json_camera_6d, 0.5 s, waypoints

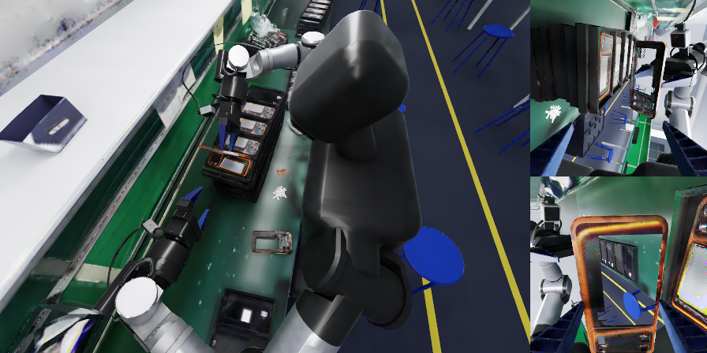R -133 -93 690, -21 98 2, 15 1 99, 78. L -185 73 607, 18 -66 73, 1 -74 -67, 96. Camera 884, 0 -52 -86
{"right": {"position": [-0.133, -0.093, 0.690], "rotation": [-0.965, -0.214, 0.152, 0.152, 0.015, 0.988], "gripper": 0.078}, "left": {"position": [-0.185, 0.073, 0.607], "rotation": [-0.983, -0.127, 0.133, 0.006, -0.743, -0.670], "gripper": 0.096}}

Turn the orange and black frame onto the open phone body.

{"right": {"position": [-0.115, -0.152, 0.763], "rotation": [-0.951, -0.256, 0.170, 0.286, -0.535, 0.795], "gripper": 0.038}, "left": {"position": [-0.161, 0.153, 0.663], "rotation": [-0.992, 0.001, 0.126, -0.021, -0.986, -0.165], "gripper": 0.097}}
